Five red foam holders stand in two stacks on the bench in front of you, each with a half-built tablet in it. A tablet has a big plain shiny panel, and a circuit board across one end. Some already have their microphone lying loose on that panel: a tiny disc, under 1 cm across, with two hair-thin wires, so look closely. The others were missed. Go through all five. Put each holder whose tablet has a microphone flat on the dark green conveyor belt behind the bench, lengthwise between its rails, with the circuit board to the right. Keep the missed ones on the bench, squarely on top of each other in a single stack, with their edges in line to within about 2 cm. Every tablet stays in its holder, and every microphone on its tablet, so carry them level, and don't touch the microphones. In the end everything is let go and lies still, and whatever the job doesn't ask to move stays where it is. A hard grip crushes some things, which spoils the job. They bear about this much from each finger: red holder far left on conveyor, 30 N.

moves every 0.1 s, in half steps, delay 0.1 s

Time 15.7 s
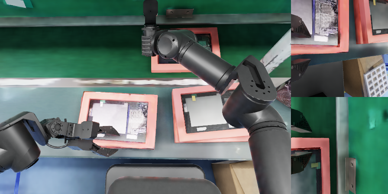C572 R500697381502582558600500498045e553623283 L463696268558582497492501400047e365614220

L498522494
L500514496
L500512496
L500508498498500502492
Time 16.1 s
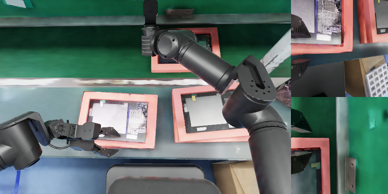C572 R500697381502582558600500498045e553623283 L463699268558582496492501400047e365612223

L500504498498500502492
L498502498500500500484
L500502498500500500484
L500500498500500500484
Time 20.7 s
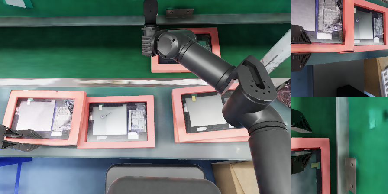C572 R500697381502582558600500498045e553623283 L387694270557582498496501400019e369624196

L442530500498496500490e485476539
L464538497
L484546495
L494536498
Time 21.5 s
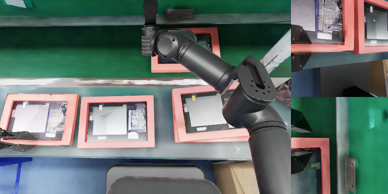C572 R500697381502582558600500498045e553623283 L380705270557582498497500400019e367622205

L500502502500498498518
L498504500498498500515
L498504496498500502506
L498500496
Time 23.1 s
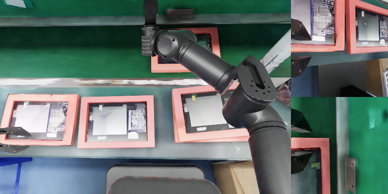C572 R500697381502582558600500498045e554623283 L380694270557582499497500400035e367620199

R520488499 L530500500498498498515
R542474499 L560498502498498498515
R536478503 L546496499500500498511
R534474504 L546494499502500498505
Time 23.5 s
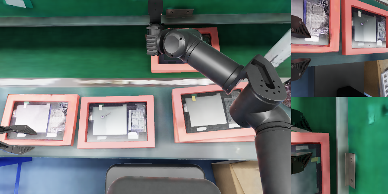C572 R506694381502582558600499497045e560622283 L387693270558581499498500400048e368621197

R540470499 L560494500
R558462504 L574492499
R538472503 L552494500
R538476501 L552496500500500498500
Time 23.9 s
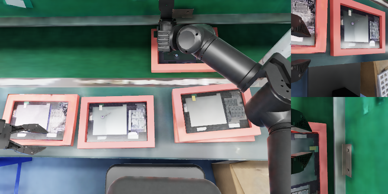C572 R515689381502582558600499498045e568621282 L399692271559581499499500400049e369621193

R546474499 L562496500
R562468504 L574494499
R540474503 L550494498500500498500
R530480502 L550494498
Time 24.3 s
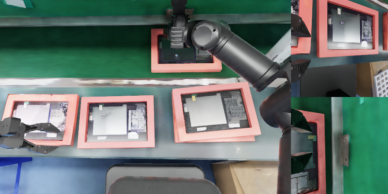C572 R524685381502582557600499498045e576619281 L411691271559580500499500400049e369621192

R528484498 L562496500500498498500
R536482501 L576494497
R522484502 L552498496
R508490503 L554496496500502496500
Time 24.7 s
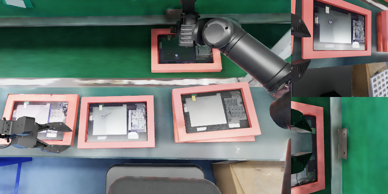C572 R530682380502582557600499498045e580618280 L422690272560580501501500400049e369620192

R498494502 L566496499
R498496500 L576496499500500496500
R498496500 L552496498
R498496502 L552496496
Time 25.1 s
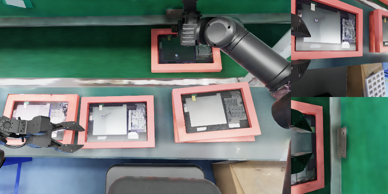C572 R530682380502582558600499498045e581618280 L434690272562579501501500400049e368620195

L564496501
L576494497500502498500
L552496496
L552496496498500498500
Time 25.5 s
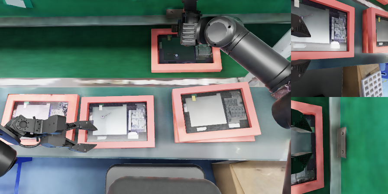C572 R530682381502582558600499498045e581617280 L446689272562578501502500400049e367619201

L564496501
L576496497500502498500
L550498496
L548498495
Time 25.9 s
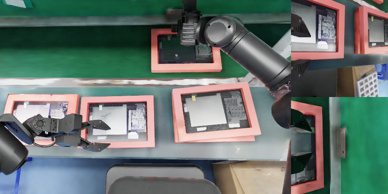C572 R530682381502582558600500498045e581617280 L458688273563577501502500400049e365616211

L562498500500498498500
L574496497
L548500497
L546502497500502500500
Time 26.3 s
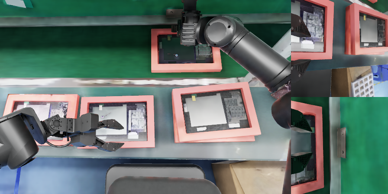C572 R530682381502582558600500498045e581617280 L471688273564577502503500400049e366609226

L562500500
L570500497500502498500
L544502499
L544502499
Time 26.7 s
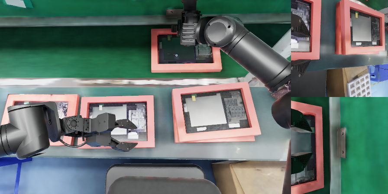C572 R530682381502582558600500498045e581617280 L483687273565576502503500400049e370602243

L562500504500498498500
L574498501
L546502499
L548500501
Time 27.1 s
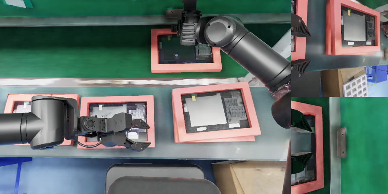C572 R530682381502582558600500498045e581617280 L494687273566575503504500400049e379598258

L562500504500498498500
L574498503
L548500501
L550500502500500498500
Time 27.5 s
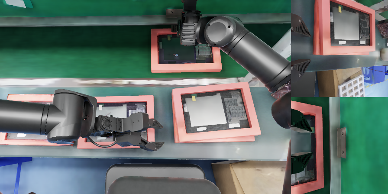C572 R530682381502582558600500498045e581617280 L506687274566575503505500400049e389598269

L564500503
L574500503500500496500
L550498502
L548500503
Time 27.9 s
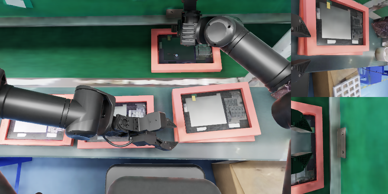C572 R530682381502582558600500498045e581617280 L518687274568574503505500400049e399599277

L564500503500498498500
L576500503
L550500502
L550498504502498498500
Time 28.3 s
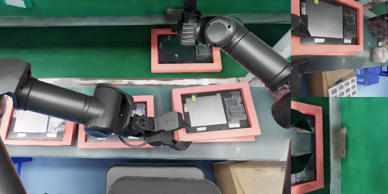C572 R530682381502582558600500498045e581617280 L530687274568573503506499400049e410601283

L565500505
L576500501500500496500
L552498504
L550500504
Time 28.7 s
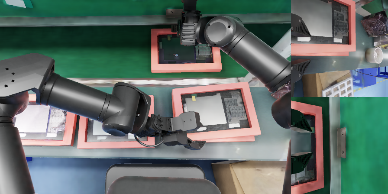C572 R530682381502582558600500498045e581617280 L542688275569572504506500400049e421603287

L560500504500498498500
L560500502
L548500505
L530500504e518524501
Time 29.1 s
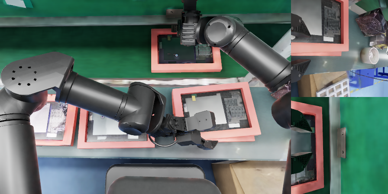C572 R530682381502582558600500498045e581617280 L553688275570572505507500400049e430605288

L524500504500498498500e510528499
L526500502
L526500502
L520500501
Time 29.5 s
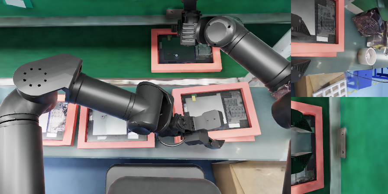C572 R530682381502582558600500498045e581617280 L558688275570571505507500400049e434609289

L516500503
L516500503e506524498
L516500501e504528498
L516500501
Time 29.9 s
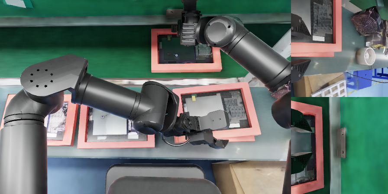C572 R530682381502582558600500498045e581617280 L561688275570571505508500400049e436611289

L512500503
L506500502
hold
hold
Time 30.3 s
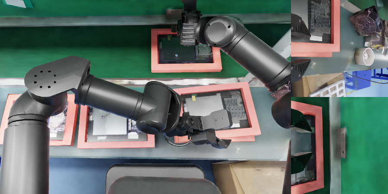C572 R530682381502582558600500498045e581617280 L562688276570571505508500400049e437613288

hold
L500520500500498498500
L500540502
L496552500
L498546500
L500532498e497538492
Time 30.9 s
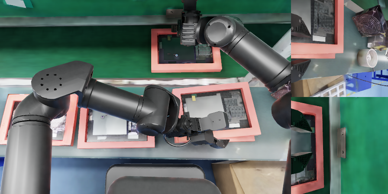C572 R530682381502582558600500498045e581617280 L562696276571570506509500400049e437618288

L500522498e495534492
L500512500
L498508502
L498506502500500500492
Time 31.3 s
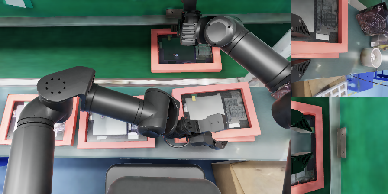C572 R530682381502582558600500498045e581617280 L563699276571570506508500400049e437622287

L498504502500500500492
L498504502500500500484e494516496
L498502500500500500484e494516496
L498500500498498500484
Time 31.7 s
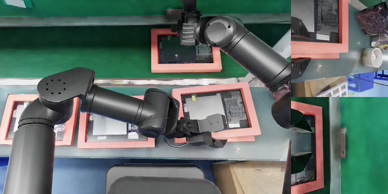C572 R530682381502582558600500498045e581617280 L562699276571570506508500400035e437623286

L500500500500500500484
L500500500500500500484
L500498500500500500484
L500498500500500500492
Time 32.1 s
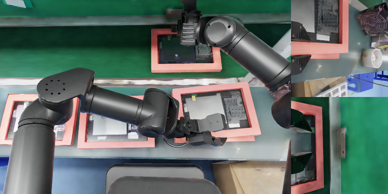C572 R530682381502582558600500498045e581617280 L562699276571571506509500400028e436624286

L500496500500500500492
L500490500500500500492
L500484500e492508497
L502466502e490502499
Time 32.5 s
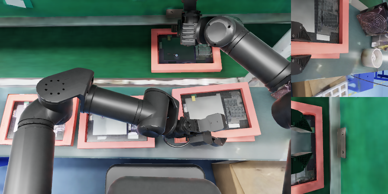C572 R530682381502582558600500498045e581617280 L562699276570571505508500400028e436624286

L506450502
L508460503
L504480506
L502492504
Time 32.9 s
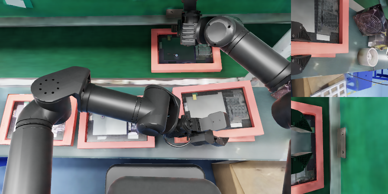C572 R530682381502582558600500498045e581617280 L562694276570571505508499400028e435623286

L502492504
L504492504
L504492504
L502494502
L502496502
hold
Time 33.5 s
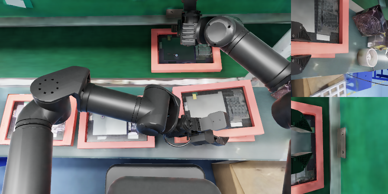C572 R530682381502582558600500498045e581617280 L562693276570571506508500400028e433623286

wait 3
L472498500
L442498498
L425500495
L425500491500504500490
